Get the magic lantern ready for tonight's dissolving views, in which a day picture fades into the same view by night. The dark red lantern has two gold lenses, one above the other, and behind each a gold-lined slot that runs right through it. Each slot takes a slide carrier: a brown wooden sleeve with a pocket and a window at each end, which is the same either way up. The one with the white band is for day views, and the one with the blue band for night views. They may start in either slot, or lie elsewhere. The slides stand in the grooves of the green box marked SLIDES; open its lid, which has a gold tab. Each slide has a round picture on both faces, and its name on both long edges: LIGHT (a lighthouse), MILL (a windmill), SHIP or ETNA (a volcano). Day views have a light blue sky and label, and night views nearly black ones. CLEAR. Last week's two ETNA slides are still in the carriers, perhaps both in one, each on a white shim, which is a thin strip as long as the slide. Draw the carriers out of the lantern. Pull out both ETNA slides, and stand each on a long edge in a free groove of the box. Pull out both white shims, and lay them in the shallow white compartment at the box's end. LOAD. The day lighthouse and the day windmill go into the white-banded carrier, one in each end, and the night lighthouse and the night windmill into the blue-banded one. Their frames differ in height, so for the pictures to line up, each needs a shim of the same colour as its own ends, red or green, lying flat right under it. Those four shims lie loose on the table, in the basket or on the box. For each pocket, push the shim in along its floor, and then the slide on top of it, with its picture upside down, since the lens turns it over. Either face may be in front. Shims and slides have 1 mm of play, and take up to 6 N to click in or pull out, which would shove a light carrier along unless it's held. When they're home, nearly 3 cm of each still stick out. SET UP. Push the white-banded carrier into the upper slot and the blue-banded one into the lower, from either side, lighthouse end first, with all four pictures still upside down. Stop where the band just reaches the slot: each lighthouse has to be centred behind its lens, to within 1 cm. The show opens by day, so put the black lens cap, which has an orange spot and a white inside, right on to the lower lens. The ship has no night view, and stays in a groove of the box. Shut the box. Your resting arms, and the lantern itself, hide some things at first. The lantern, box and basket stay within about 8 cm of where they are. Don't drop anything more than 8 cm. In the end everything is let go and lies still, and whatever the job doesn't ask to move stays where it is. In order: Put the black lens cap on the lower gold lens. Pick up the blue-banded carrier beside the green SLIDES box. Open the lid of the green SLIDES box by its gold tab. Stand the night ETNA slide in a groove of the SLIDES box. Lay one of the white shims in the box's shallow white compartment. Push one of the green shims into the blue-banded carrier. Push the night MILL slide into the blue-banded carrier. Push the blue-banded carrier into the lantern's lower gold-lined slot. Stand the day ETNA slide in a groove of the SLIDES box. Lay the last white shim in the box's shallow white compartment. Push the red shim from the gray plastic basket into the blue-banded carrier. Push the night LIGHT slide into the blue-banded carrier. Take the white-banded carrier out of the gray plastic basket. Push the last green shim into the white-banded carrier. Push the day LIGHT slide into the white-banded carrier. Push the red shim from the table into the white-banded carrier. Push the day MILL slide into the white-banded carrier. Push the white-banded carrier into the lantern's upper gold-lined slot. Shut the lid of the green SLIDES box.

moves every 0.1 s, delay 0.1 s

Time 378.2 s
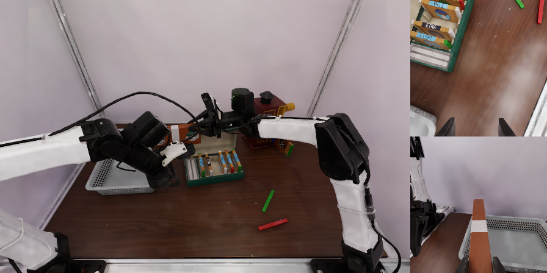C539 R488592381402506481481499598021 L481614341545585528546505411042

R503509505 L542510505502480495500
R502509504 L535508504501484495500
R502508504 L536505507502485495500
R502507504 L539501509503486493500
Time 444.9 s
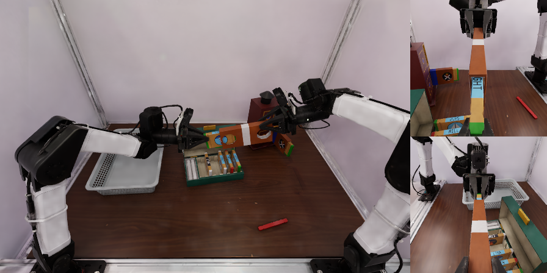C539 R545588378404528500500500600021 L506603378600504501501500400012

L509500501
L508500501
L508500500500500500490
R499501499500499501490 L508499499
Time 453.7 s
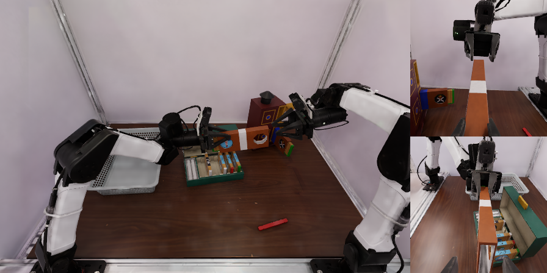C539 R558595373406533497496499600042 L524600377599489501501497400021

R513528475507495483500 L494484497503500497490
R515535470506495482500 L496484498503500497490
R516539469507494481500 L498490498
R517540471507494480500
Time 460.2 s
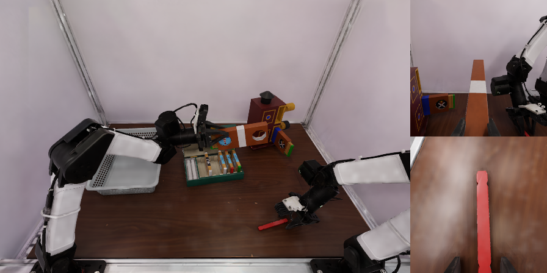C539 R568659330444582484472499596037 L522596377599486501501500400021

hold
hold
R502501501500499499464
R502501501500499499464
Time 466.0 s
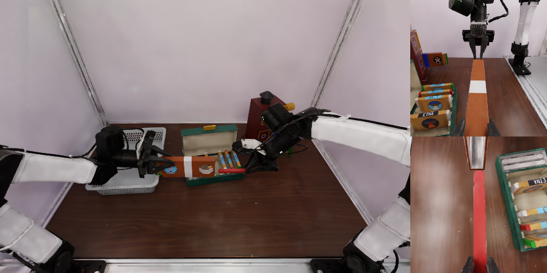C539 R535621356442582500499499600012 L479608355600508502502501400021

hold
R497501500 L500501501500500499490
R494501500 L499503501500499498490
R491501500 L499504502
R491501500499499499490 L499508501498499498490
R491501500 L499510501497500499490
R493501501 L499512501496500500490
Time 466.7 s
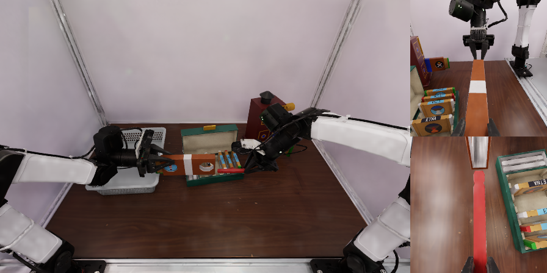C539 R534620356442581500499499600012 L479607355600504502502504400021

R496504501 L499511501496500500490
R497507500498500498490 L499511501496500501490
R497507500497500498490 L499511501495500501490
R497506499 L499512501495500501490
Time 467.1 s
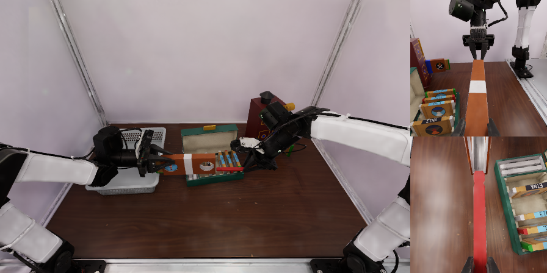C539 R533620356442581500499499600012 L479607356600504502502504400021

R498504499 L498511500495500501490
L498507500497500501490
L498502500
hold
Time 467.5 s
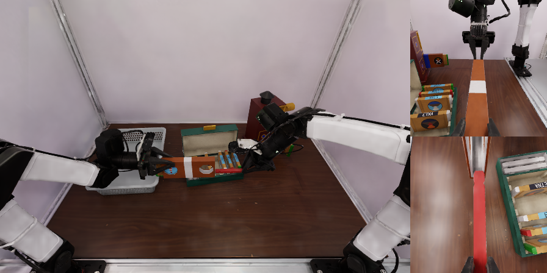C539 R533621356443582499499500600012 L478610356600505503503500400021

hold
hold
hold
hold
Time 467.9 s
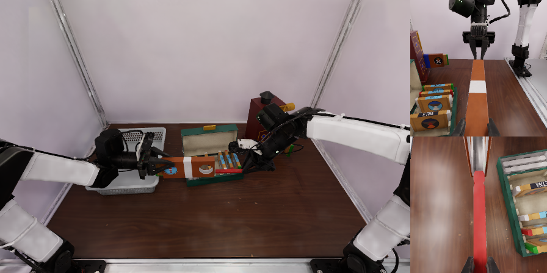C539 R533621356443582499499501600012 L478610356600505502502500400021

hold
R498499501
R496499501
R494499501
R493500500
R493502500
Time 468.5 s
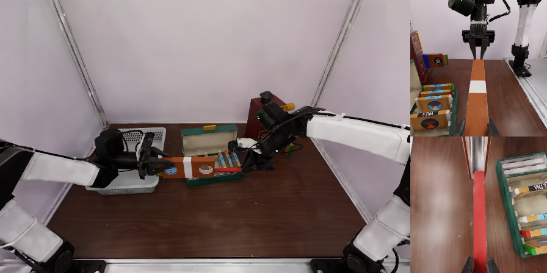C539 R532620356442582499498500600012 L478610356600505502502500400021

R493503501499500499490
R495503501
R497503502
R499503501
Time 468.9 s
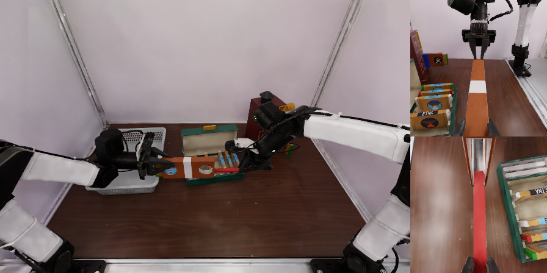C539 R530620356443582498498501600012 L478610356600505502502499400021

R499503501
R499503501
R499503501
R499502501
L501498500
L501498500
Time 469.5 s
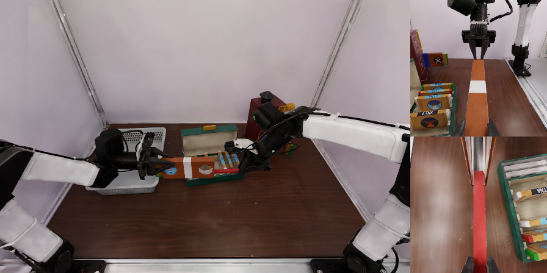C539 R530621356443582498498501600012 L478610356600505502502499400021

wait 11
R497501500
R494501500500501499490
R492502500
R490502501
R491503501
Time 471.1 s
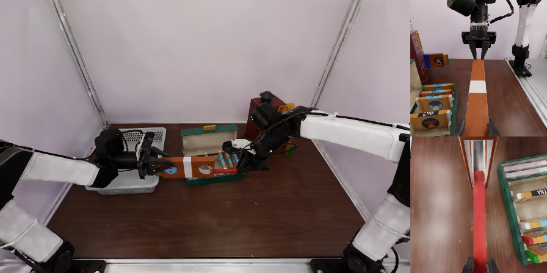C539 R528621356444583498499501600012 L478610356600505503503500400021

R491503501
R491503501
R490502500
R490502500
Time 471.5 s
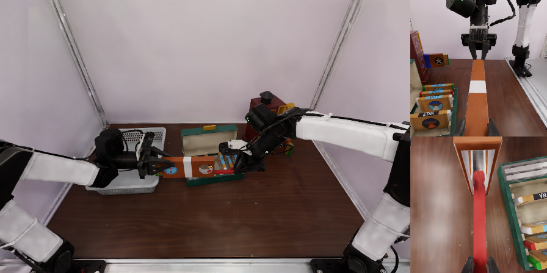C539 R525622356445583498499502600012 L478610356600505503503500400021

R490502501
R490502501
R491503501
R491503500
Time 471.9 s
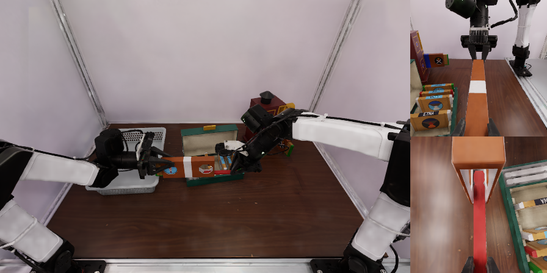C539 R523623356444583498499501600012 L478610356600505503503500400021

R491504500
R491504500
R491503500
R491503500
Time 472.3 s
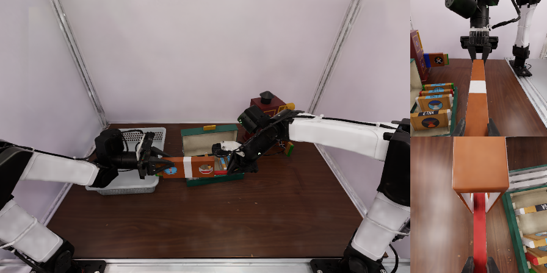C539 R520623356444583499499501600012 L478610356600506503503499400021

R492503500
R492503500
R491502500
R491502500
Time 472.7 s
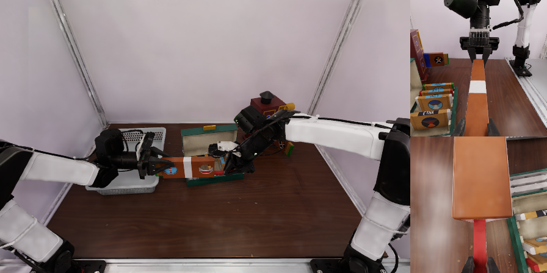C539 R517623356444583499499501600012 L478610356600506503503499400021

R493502500
R494501500500500501490
R493500500500499502490
R491499500501499503490 L501499499
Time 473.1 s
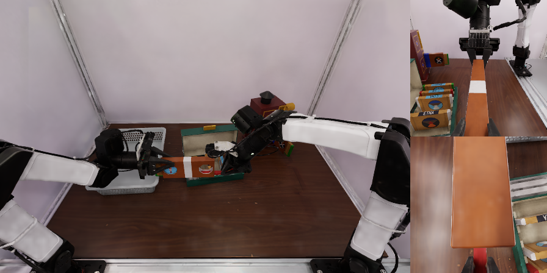C539 R515623356444583499499501600012 L478610356600505503503500400021

R489498500501498503490 L501499499
R487497500501498504490 L501498499
R485496500501498505490 L500498500501500499490
R485496500501498505490 L501498499
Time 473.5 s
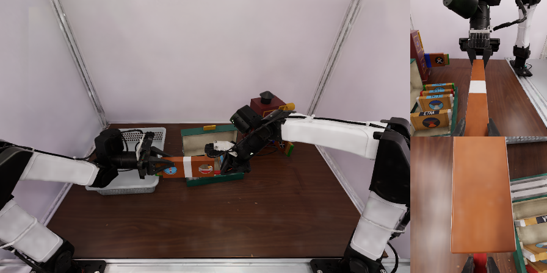C539 R515623356444583499499501600012 L478610356600505503503500400021

R483495499502498506490 L501498499
R480494499502497506490 L502498498
R477493499502497507490 L502498498
R476493499502497507490 L503497498
R475494498502497507490 L503498498
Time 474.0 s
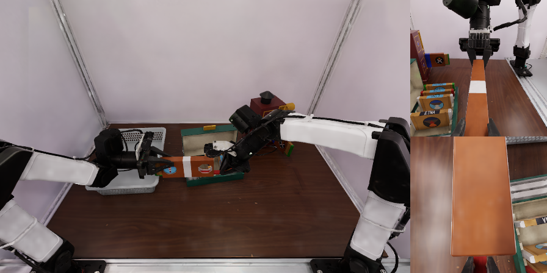C539 R513623356443582499498500600012 L478609356600505503503500400021

R479494498501497506490 L503499498
R486495499500498504490 L502500499
R486495499501498505490 L502500499
R486496499501498505490 L502500499
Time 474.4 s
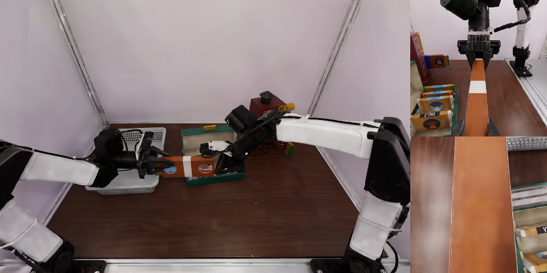C539 R511623356443582499498500600012 L478609356600505503503501400021

R487496499501498505490 L502500499
R487496499501498505490 L502500499
R487496499501498505490
R487496499501498505490 L502500499
R487496499501498505490 L502500499
R495500500500499502490 L501501500
R503505500500501498490 L500502501499500500490
R502505499499500498522 L500502500
R502504499499500499522 L500502501
R501504499499500499519 L500502501
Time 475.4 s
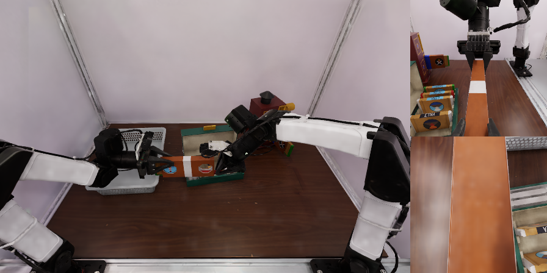C539 R510623356443582498498501600032 L478609356600504502502502400021

R502503498500499499500 L499504502497499501490
R516502499 L498505502497499501490
R529503499499500498500 L498506502496499502490
R537503504502507502500 L499506502496499502490
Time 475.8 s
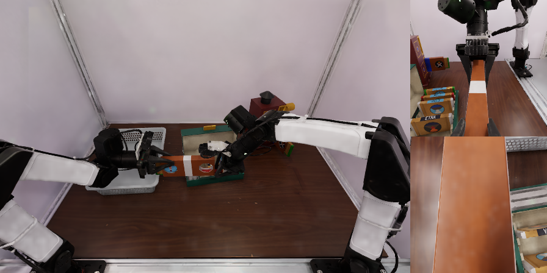C539 R511624356443582499498500600032 L478608356600504502502503400021

R542500508505513506500 L499505502497499502490
R534496508508517508500 L489496509497496501490
R520493509509518509500 L478487517498492501490
R512497509508517508500 L473479520500490500490
